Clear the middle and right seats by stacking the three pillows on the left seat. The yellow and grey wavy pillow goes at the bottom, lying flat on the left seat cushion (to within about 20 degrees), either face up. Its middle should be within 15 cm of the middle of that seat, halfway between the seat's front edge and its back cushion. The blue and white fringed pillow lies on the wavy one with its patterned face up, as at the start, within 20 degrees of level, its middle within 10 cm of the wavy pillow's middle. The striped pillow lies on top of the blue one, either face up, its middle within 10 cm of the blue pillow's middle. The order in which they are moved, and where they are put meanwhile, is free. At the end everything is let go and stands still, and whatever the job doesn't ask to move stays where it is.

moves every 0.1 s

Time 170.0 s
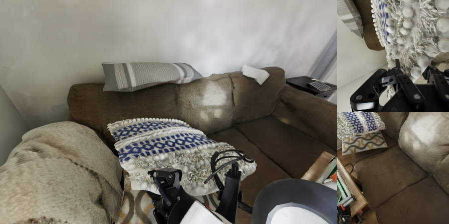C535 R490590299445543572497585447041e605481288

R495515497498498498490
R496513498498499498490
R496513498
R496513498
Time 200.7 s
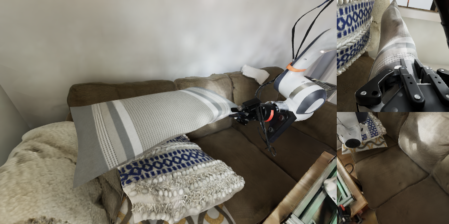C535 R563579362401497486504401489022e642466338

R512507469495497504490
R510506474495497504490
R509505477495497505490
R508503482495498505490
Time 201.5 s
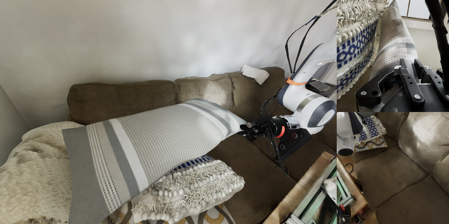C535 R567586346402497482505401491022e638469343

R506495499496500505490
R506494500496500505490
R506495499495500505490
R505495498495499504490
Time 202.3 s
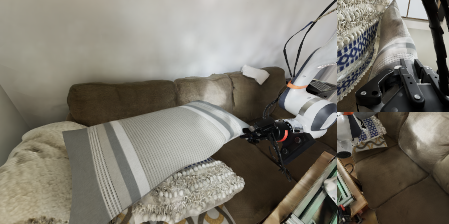C535 R568587343402496483506401491022e637470344

R502493502495498504490
R502493502495498504490
R502494504496499503490
R501496507496500502490
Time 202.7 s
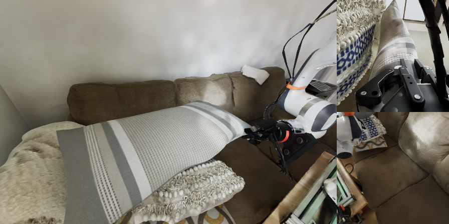C535 R569586342402493481509401493022e637471345

R501498509
R500499508
R500500504
hold
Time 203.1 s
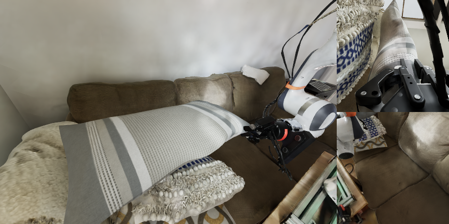C535 R569585344402492482509401496022e637472346

hold
R500499498
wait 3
R499514499501500501490
R499527499502500502490
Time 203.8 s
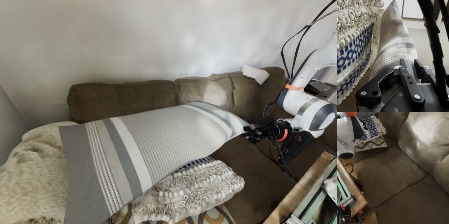C535 R569586344402491481509401496022e636473348

R499533499502500503490
R500539499502500503490
R499539499502500503490
R499535498502500503490
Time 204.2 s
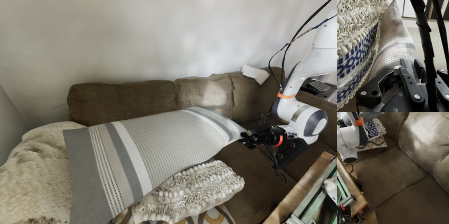C535 R569594344402489482511401497022e630482356

R499529498503500503490
R499522498503499502490
R500520498504499500490
R500519497504499500490
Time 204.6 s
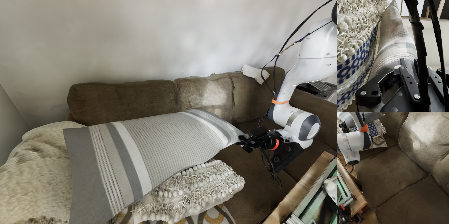C535 R569598345403486482514401498022e627489362

R500520497504500499490
R500521496504500499490
R501523496504500499490
R501523496504500498490
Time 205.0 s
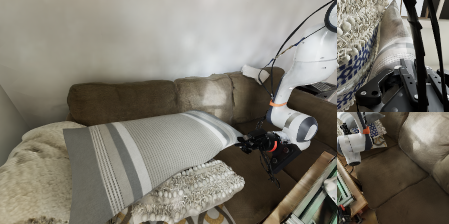C535 R569600345403485482515401499022e626492363

R501521495505500498490
R501518495505500498490
R501517495505499498490
R501516495505499497490
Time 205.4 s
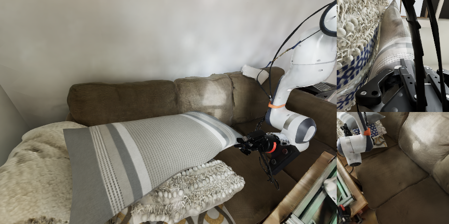C535 R569601345403484482516401500022e625494365

R501515495506500497490
R502514495505500497490
R502514496504500497490
R502512498503499496490
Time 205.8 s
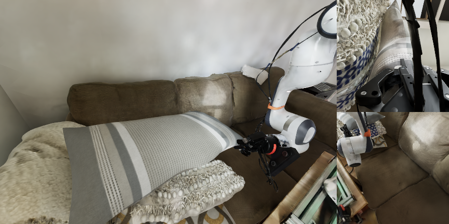C535 R569603344403485482516401497022e625495365

R501510499502499497490
R501508501502499497490
R501505502
R501504501
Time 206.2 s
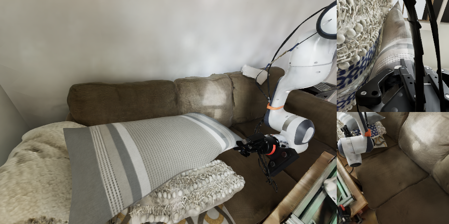C535 R569604344403486481515401496022e625495366

R502504501
R502503501
R502503501
R502503501
R502502501
R501502501
R501502501
R499492499499503501490
R497483498498506503490
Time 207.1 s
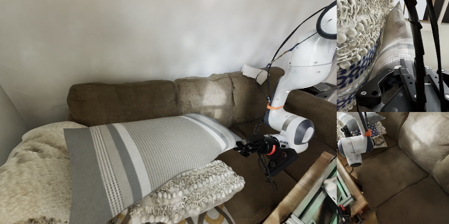C535 R569605344403487481514401495022e625495366

R496486495498510502490
R494490493499513501490
R494490495499512501490
R495493500499509502490
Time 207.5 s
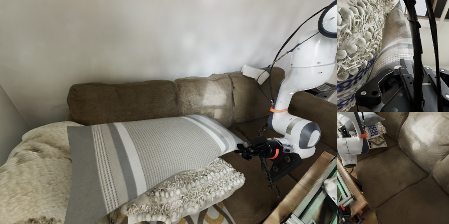C535 R568605340402488487513401494023e625495365

R496496505499507502490
R497499507499506502490
R497502507499506502490
R497505507499506502490
R497506507499506502490
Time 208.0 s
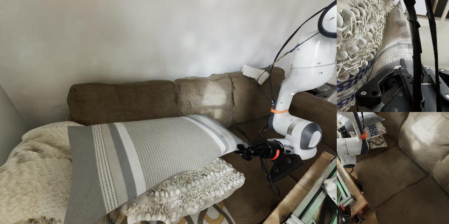C535 R568605340401488488513401493023e625495365

R497506507499506502490
R497505507499506502490
R497505507499505502490
R497504507499505502490
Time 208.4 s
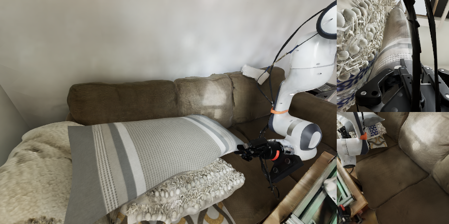C535 R568606340401488488513401492023e625496366

R497504507498505502490
R497503507498505502490
R498502506498504501490
R498501505498503501490
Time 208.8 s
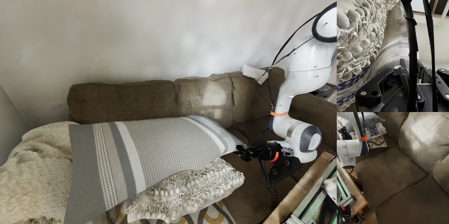C535 R568607341401487491513401492023e624498367

R498500505
R498499505
R498499505
R498499505
R498499504498501501540
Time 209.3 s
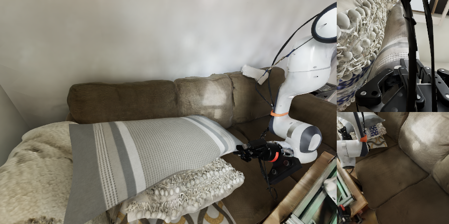C535 R568607341401487492513401492023e624499367

R498499504498501501540
R498499504498501501540
R498496500497499502534
R498492496497498502524
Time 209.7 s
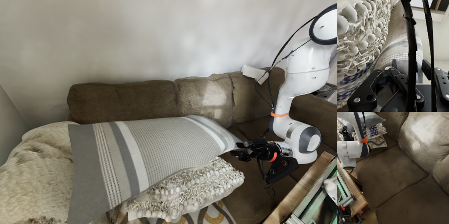C535 R568609343401489495512401490056e624500368

R497491495497497502514
R498490494497497502500
R498490495497498502500
R499491497498498502500
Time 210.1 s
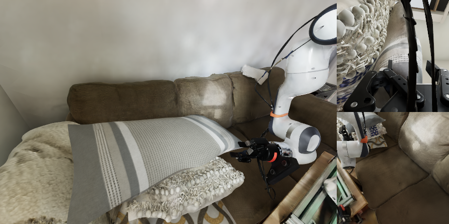C535 R568608342401488494513401492066e624500368

R499492498
R500494499
R500496500
R501497500
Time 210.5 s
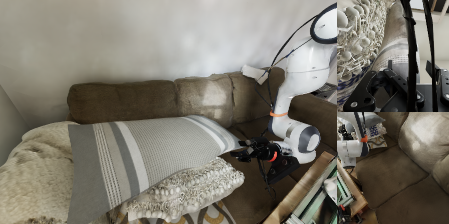C535 R567607342401486493514401493066e624499368

R501499500
hold
hold
hold
hold
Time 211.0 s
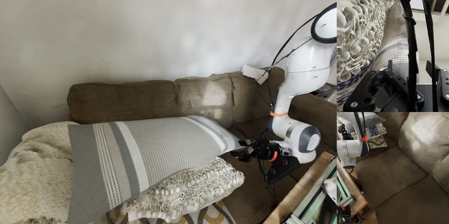C535 R568606342401486493514401493066e624499367

hold
hold
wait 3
R514500504500500500523
R528500509500500500523
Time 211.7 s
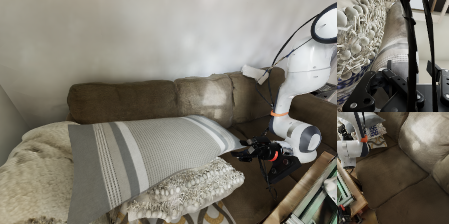C535 R569606342401487492514401493074e625499368

R530500510500500500520
R536500513500501500510
R539500514
R533501512
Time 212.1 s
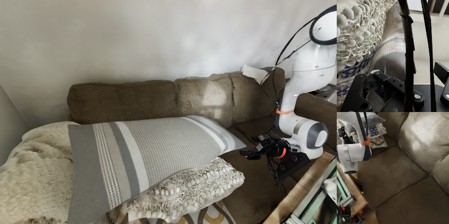C535 R580606345401487491513401493089e628498369

R533496517500502498500
R533492521500502495500
R528490520500501494500
R524478528501501488500e532441466
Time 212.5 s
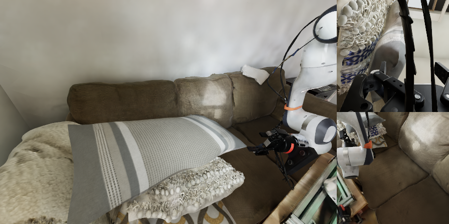C535 R589604351401491492509401493089e633493368

R521469533501500483500e542417439
R520460539502500478500
R519452542503500476500
R517445543504501476500
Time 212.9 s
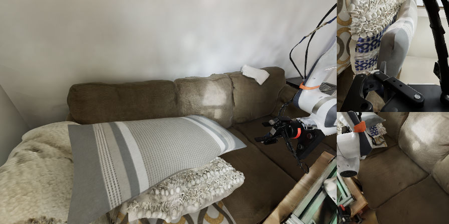C535 R598600360402515490486401495089e644474351

R513437546506501478500
R504442538508501487500
R497449531509502496500
R496466518507502499500
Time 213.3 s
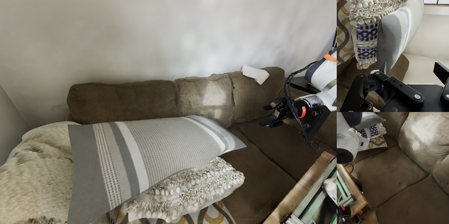C535 R600585370404527491474404491089e661459326

R501490505503502497500
R504504500501501496500
R505509501500500496500
R504506503500500497500
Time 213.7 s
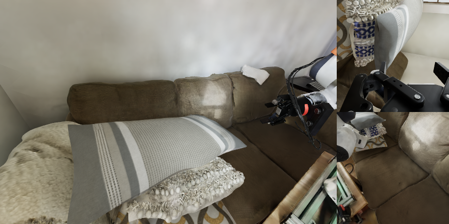C535 R600584370404528493473404490089e665458320

R503504504
R502502504
R501501504
R500500504
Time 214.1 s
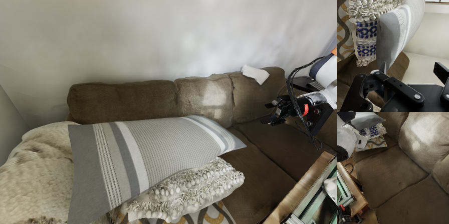C535 R600585370405529493471405490089e665458320

R500500503
R500500502
hold
hold
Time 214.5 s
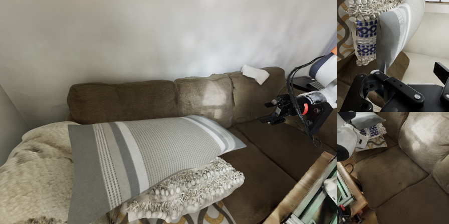C535 R600584371405530493471405490089e665458320

hold
hold
hold
hold
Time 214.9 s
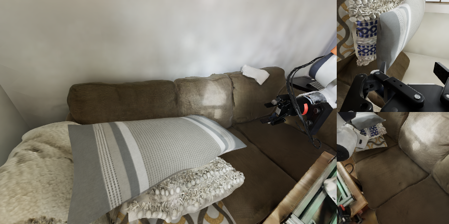C535 R600585371405530493471405490089e665458320

hold
hold
hold
hold
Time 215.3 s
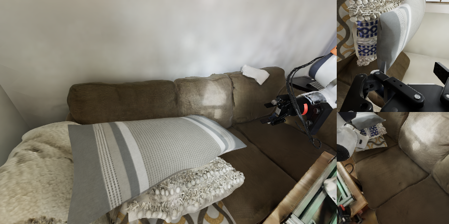C535 R600585371405530493471405490089e664458320

hold
hold
hold
hold
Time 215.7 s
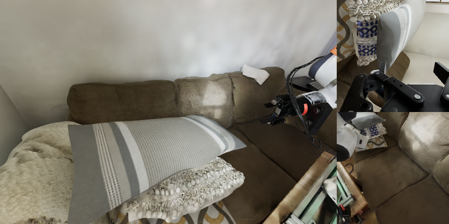C535 R600585371405530493471405490089e664458320

done
